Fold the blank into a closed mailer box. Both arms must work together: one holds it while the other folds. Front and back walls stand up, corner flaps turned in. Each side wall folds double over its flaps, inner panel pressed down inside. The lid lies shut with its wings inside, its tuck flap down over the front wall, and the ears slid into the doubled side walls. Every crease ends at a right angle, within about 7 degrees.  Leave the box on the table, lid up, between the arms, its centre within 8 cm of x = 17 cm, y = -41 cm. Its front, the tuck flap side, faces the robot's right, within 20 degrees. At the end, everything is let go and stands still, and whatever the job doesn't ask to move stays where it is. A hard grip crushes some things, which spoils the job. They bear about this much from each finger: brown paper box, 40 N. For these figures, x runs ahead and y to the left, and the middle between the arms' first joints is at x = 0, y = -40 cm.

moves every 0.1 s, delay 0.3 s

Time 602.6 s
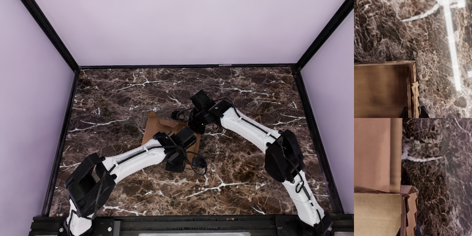C565 R509722342456589512521497598007 L501723298525597493481498402008

R498496500
R498497500
R498497500
R498497500
R498498500
R498498500
R498498500
R498498500
R498498500
R498498500
R499498500
R499498500
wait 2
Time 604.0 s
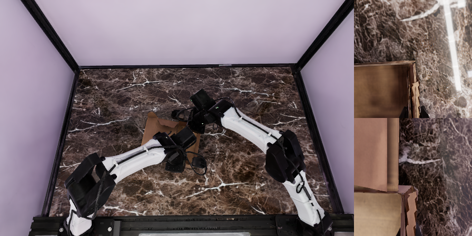C565 R508721342456589512521497598007 L501723298525597493481498402008

hold
R499499500500500500527
R499499500500500500527
R501502501500500499519
R510516504498501496500
R518529505496502493500
R518531502496502492500
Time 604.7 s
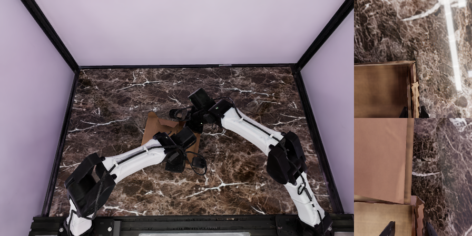C565 R503713341449585514519495598033 L501723298525597494481498402008

R516531501496502492500
R514529499496501492500
R511526496496500493500
R507517496498500495500
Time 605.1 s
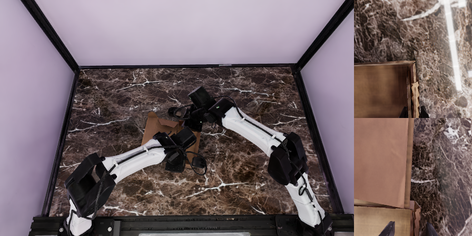C565 R504713343449585515520495598033 L501723298525597494481498402008

R503504498
R500497500
R499497500
R499496500
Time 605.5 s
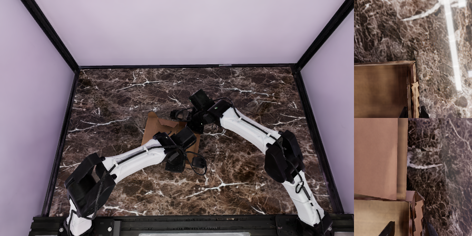C565 R507721342455589512521498598033 L501723298525597494481498402008

R499495501
R498495501
R498493502
R497493502
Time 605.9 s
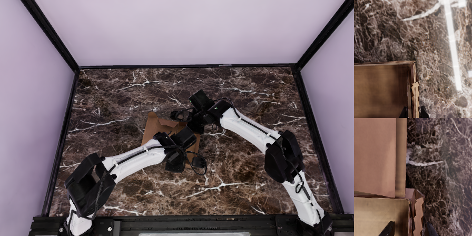C565 R508722341456589512521497598033 L501723298525597494481498402008

R498493502
R498493502
R498493502
R498493501
R498494501
R499494501
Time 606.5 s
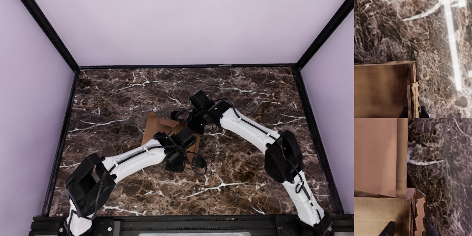C565 R508722342456589512521497598033 L501723298525597494481498402008

R500495501
R500496500
hold
hold
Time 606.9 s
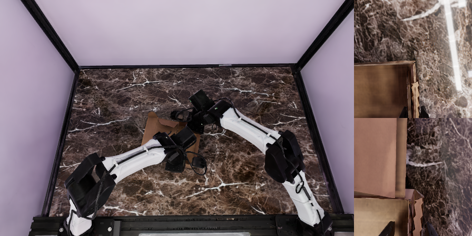C565 R507721342455589513521496598033 L501723298525597494481498402008

R500503499
R500503500
R500497500
R500492500
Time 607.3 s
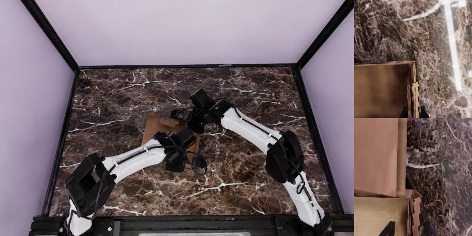C565 R507720342455588513521496598033 L501723298525597494481498402008

R500487499
R500483499
R499470501
R499459502
R499451503
R502452501
R507468495497499498500 L501499498
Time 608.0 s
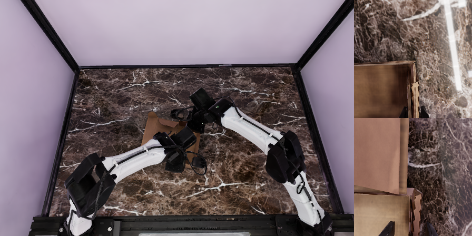C565 R507715342455588513521496598033 L501723298525597494481498402008

R511485491495499497500 L502498496
R515502487494499495500 L505497490
R515502488494500496500 L508497484500499500500
R519499481492512495507 L513497474500498500500
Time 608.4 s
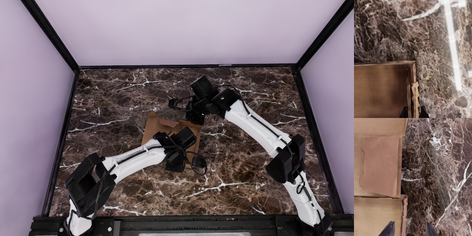C565 R506700344452586517521493598033 L501723298525597494481498402008

R522495475489525494507 L517497466500497499500
R525494469487536493505 L519497460500497500500
R523491471488543493500 L519497459500496500500
R518495471488544493505 L519497461500495500500
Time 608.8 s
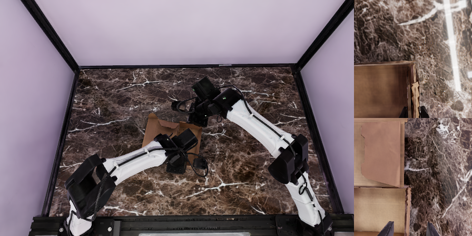C565 R512702340458590512527499596039 L503723294525597494482499402008

R517500472487544492505 L517497463500495500500
R519506473486544491500 L515496467500495500500
R523509471485544489500 L513496471500495500500
R526509468485543489500 L510496477500495500500
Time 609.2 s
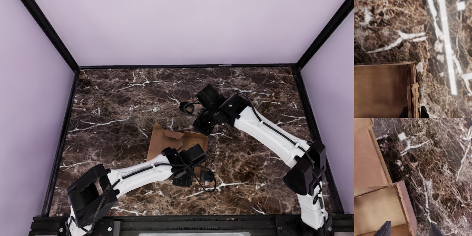C565 R516697331467593517559506580044 L509723283525597495484499401008

R526506467485543489500 L509497483500496499500
R527504466485543489500 L506497489501497499500
R526503467485543488500 L505498493
R525506467486540488500 L504498495
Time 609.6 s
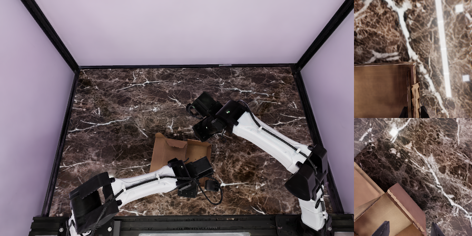C565 R521699323480597514585510552044 L512723275524597495487498401008

R523509467487538488500 L504498495
R520510467488536489500 L504498495
R520512467488535488500 L504498495
R517518475491526490500 L504498495
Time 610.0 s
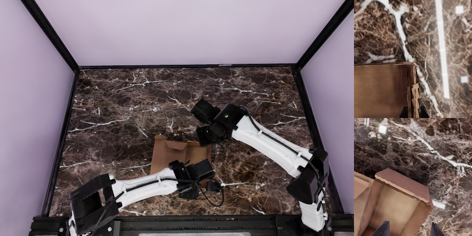C565 R525699315490599506598509518044 L512723275524597495488498401008

R514523482494517492500 L503498496
R511520488496510493500 L502498497
R506512494498506496500 L501498499
R501504498500504498500
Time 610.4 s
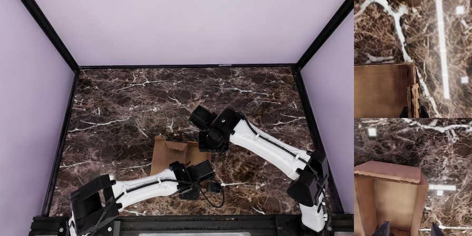C565 R529703309498600499600502492044 L513723274524597496489499401008

R501503497500502498500
R503503496499502497500
R504503495499502496500
R504502495499501496500
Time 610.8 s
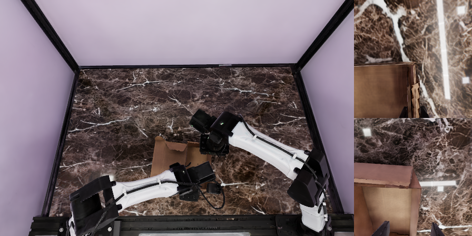C565 R529705308498600499599502488044 L513723274525597497489499401008

R504502496499501496500
R505502497499500497500
R504502499
R503502501
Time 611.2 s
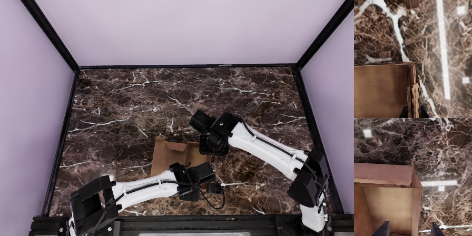C565 R529706307499600498599501487044 L513723274525597497489499401008

R502502501
R501502501
R500502502
R500502501
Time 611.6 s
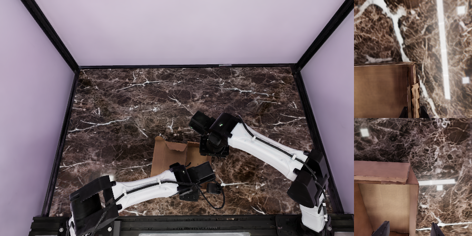C565 R530706307501600498599499487044 L513723274525597497489499401008

R500502501
R500502501
R500502501
R500502501
R500502501
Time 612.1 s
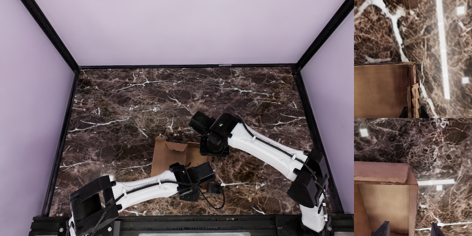C565 R530706307501600498599499487044 L513723273525597496488499401008

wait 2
L500499501500499500500
L500499502499499500500
R499509502 L500499502
R499516504500501500500 L500499503498499500500
R499524505 L500499503498499501500
R499529505 L500500504497499501500
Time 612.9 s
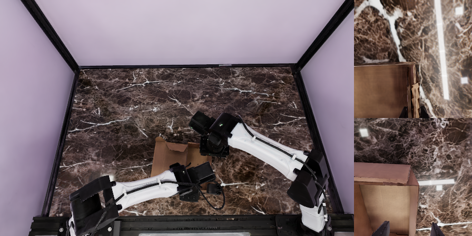C565 R530706307501600498599499487044 L513723273525597495488498401008

R499528505500501500496 L501499505497499501500
R498525506 L501499506497499500500
R498522505 L503499506
R497522504 L503500508
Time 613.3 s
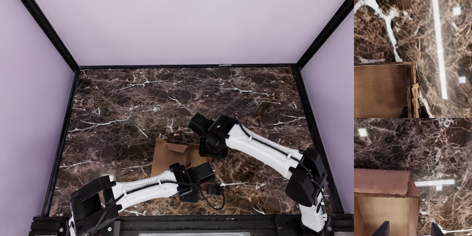C565 R530712307502600497599498487043 L513723272525597492488495401008

R498517504 L503501507
R498513503 L502503504
R498507503 L500506501
R499505502 L498507499
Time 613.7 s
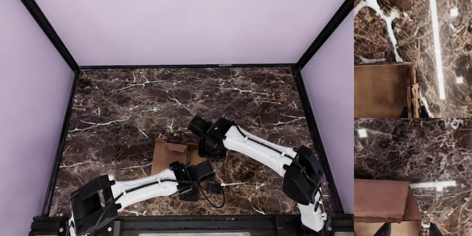C565 R529718308501600498599498486041 L514722273526596492489494401008

R500505501 L498504499
R501504501
R501504500
R501503500
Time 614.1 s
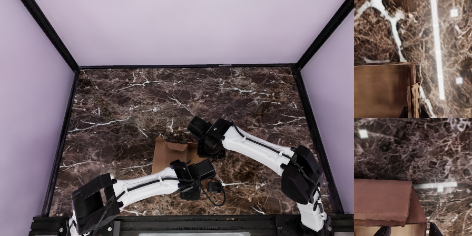C565 R529718308501600498599499486041 L514723273525596491489493401008

R501502499
hold
hold
hold
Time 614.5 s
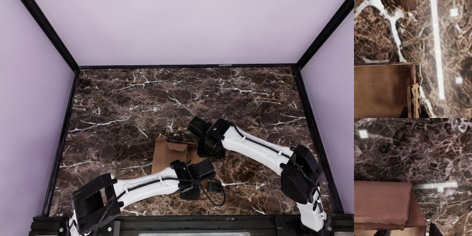C565 R529719308501600498599499486041 L514723273525596491489493401008

hold
hold
R500499500500500500483
R500499500500500500483
R499499500500500500489
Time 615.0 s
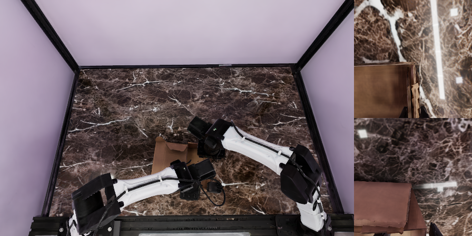C565 R529720308501600498599499486041 L514723273525596491489494401008

hold
R499499500500500500489
R499499500500500500489
R499499500500500500492
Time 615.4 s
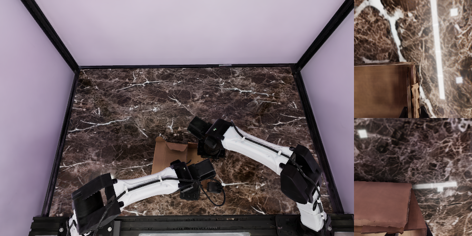C565 R529720308501600498599499486025 L514723273525596491489494401007

R498499500
R498499501
R498499501
R498499501
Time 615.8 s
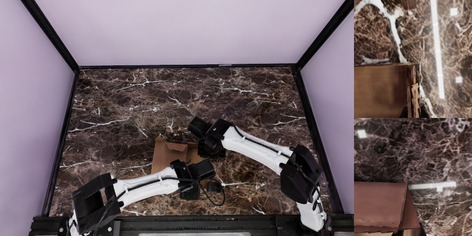C565 R530720308502600498599498486014 L513723273524597491489493401007

R498499501
R498499501500500501491
R498499501500500501491
R497499501
R498499501
R498499501
hold
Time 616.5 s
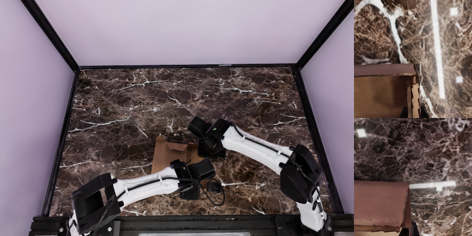C565 R530720308502600497599498486003 L513723274525596491488494401007

hold
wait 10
L500500500500500501526
L500500500500500501526
L500500500500500501519
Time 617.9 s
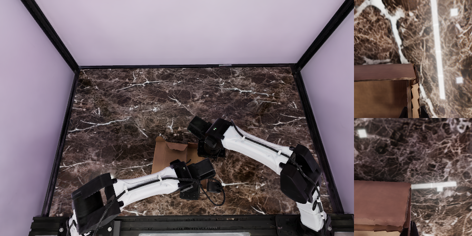C565 R529720309501600498599499486002 L513723274525596491489494401007

R503501498
R504501497
R504501497
R504501497
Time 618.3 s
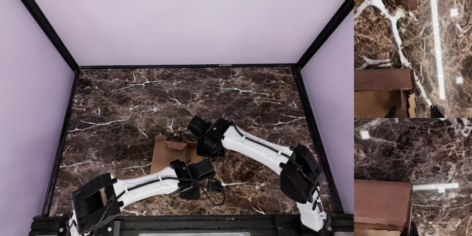C565 R528719309500600499599500486002 L513723274525596491489494401033

R504501497
R504501497
R504501497
R504501497 L501495501502500499500
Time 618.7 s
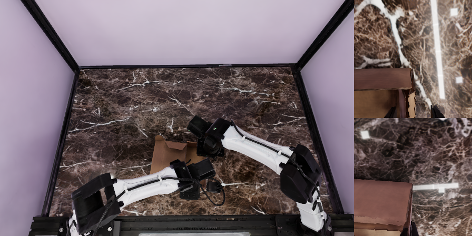C565 R528719309500600499599500486002 L513723274524597491489493401033

R504501497 L499491501503499499500
R504501497 L497487501505499499500
R503501497 L496482501506499498500
R503501498 L496473500507500496500
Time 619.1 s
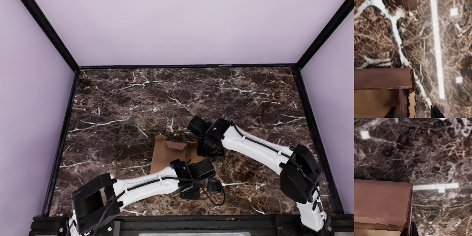C565 R528719309500600499599500486002 L513723274524597491489494401033

L495469498507500495500
L493468496507501495500
L491471495506501496500
L478473495504501495500
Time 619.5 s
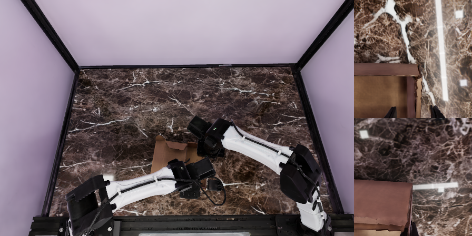C565 R529720309500600498599499486002 L514715276529596497490500400033

L465474496502501493500
L453479503494501493507
L453480513488501492507
L455484520482502492500
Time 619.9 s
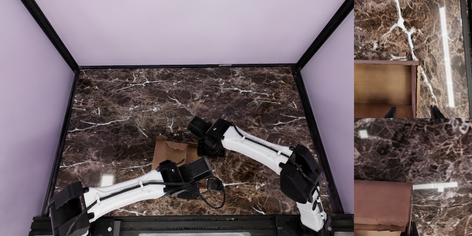C565 R529720309500600498599499486002 L510705274535594502490505401033

L453493514478504494500
L463503506472505496505
L475508502468503497505
L488509503465501497500
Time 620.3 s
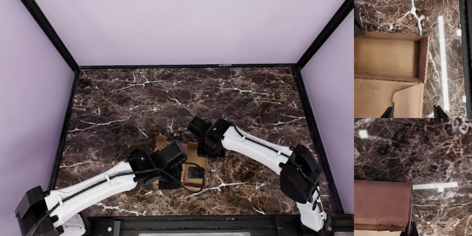C565 R529720309500600498599499486002 L496697284544590495498496400039

L496511507463499498500
L498509500471501498500
L498504492480502497500
L499500484488504497500
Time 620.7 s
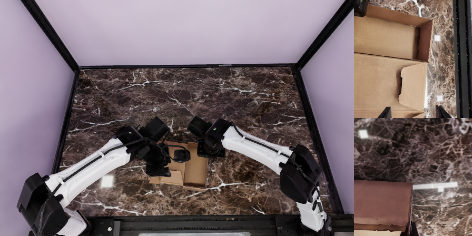C565 R529720309500600498599499486002 L490698290546585474502469405044

L502498485492504496500
L502499489495504496500
L503500491496504496500
L502501493497503497500
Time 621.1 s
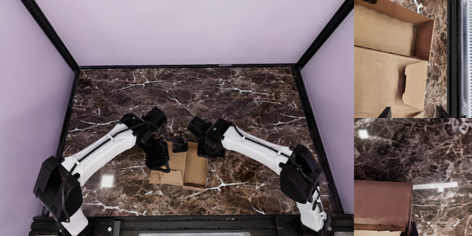C565 R529720309500600498599499486002 L488699291546581463505456410044

L501502494497502499500
L500503496
L499504497
L499505498
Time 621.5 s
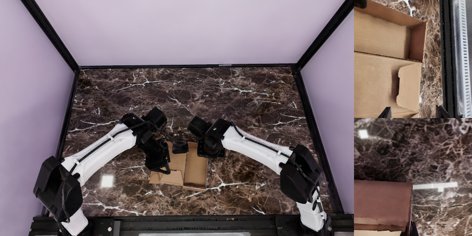C565 R529720309500600498599499486002 L489698290548578460500454411044

L499504499
L499503499
L499502499
hold
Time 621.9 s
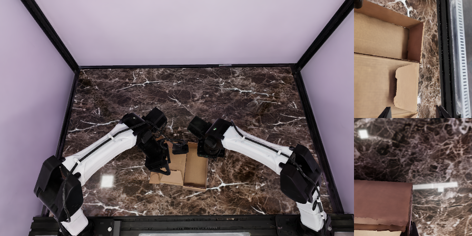C565 R529720309500600498599499486002 L489698289548577459500453412044

L499502499
hold
hold
hold
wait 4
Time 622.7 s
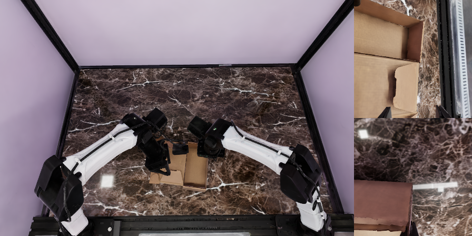C565 R529720309500600498599499486002 L489699289548577458500453412044

L507501492511503501496
L515502484522506501500
L521500478533509501500
L527490482541509497500
L535489496539504497500
L540497506534499499500
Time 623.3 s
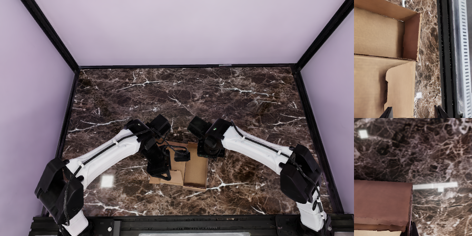C565 R529720309500600498599499486002 L490704280539583460494459409040

L544506511528495502500
L545511511525494504500
L540511514519493503500
L536506518514493501500
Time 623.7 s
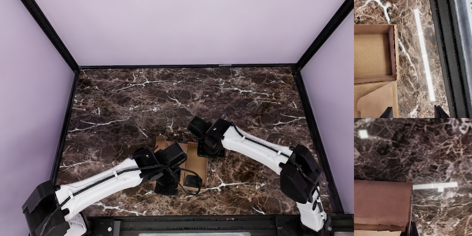C565 R529720309500600498599499486002 L499704272535592482483488402040

L530503520510493499500
L527503519508493498500
L523506515506495498500
L520509512505496497500
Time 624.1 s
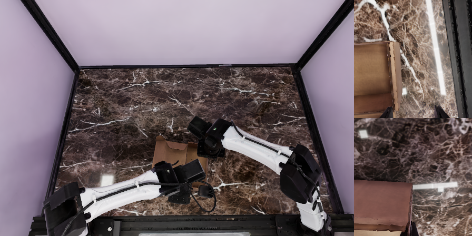C565 R529720309500600498599499486002 L506711271526596493485497401040

L518510512504496497500
L518511513504496496500
L517513512503497496500
L516514512503497496500
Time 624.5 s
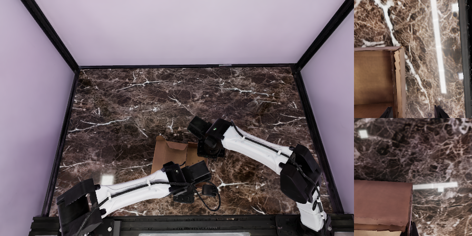C565 R529720309500600498599499486002 L508717271523597493486496401040

L515515511503497496500
L513515510503497496500
L511509510503497496500
L509504509503498496500
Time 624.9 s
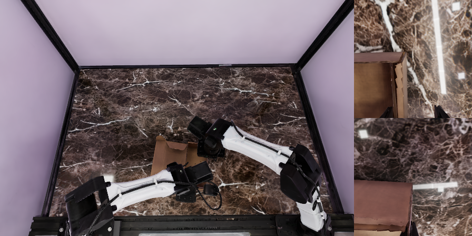C565 R529720309500600498599499486002 L510723272522597493487496401040

L509499509503498496500
L508497508503498496500
L507497508503498497500
L507498508503498497500
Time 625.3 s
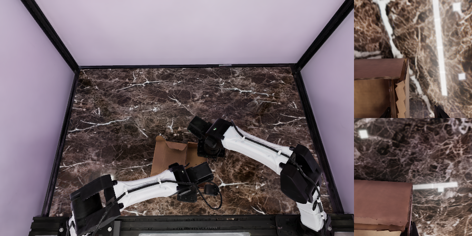C565 R529720309500600498599499486002 L511726272522597493487496401040

L506498508503498497500
L505498507503498498500
L502499506502498499500
L500499504
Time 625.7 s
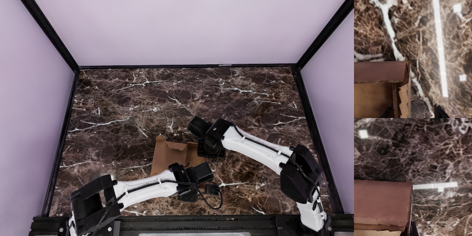C565 R529720309500600498599499486002 L512726273524597494487497401040

L499499502
hold
hold
hold
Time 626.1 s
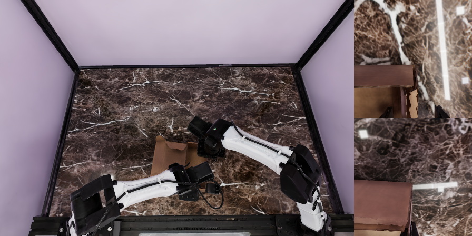C565 R529720309500600498599499486002 L513726274525597496488499401040

L500499500500500500481
L500499500500500500481
L500499500500500500488
hold
